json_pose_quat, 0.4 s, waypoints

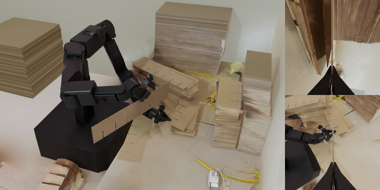R 490 -303 377, 23 65 -73, 86 -49 -16, 1. L 574 -81 67, 98 -10 -18, 18 0 98, 1. Camera 908 -1529 1274, -28 78 -56, 94 34 0
{"right": {"position": [0.490, -0.303, 0.377], "rotation": [0.247, -0.818, -0.442, -0.272], "gripper": 0.001}, "left": {"position": [0.574, -0.081, 0.067], "rotation": [0.480, 0.563, 0.520, 0.427], "gripper": 0.001}}

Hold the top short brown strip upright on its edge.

{"right": {"position": [0.489, -0.304, 0.377], "rotation": [0.245, -0.818, -0.445, -0.269], "gripper": 0.000}, "left": {"position": [0.564, -0.091, 0.104], "rotation": [0.482, 0.616, 0.445, 0.436], "gripper": 0.000}}
